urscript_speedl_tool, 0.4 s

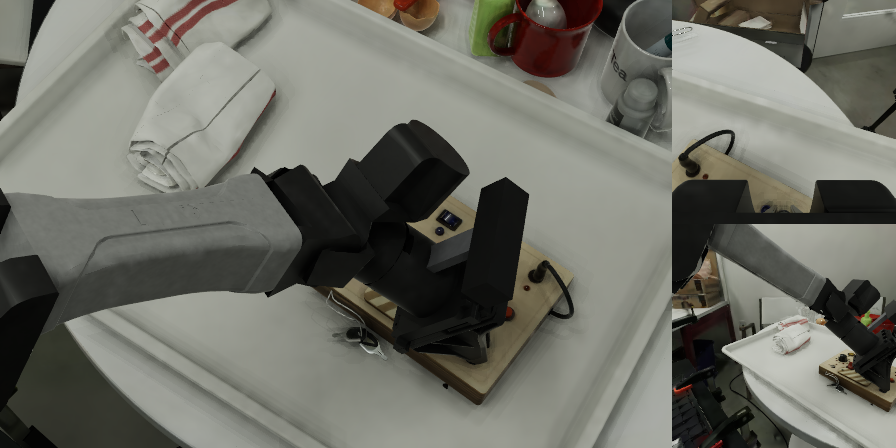R 119 764 336, 76 61 -21, -23 -4 -97, 10. Camera 817, 0 86 52, 100 0 0

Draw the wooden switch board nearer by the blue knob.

speedl(in_tool([0.003, -0.013, -0.004, -0.36, 0.00, 0.24]), a=5)
rq_move(255)
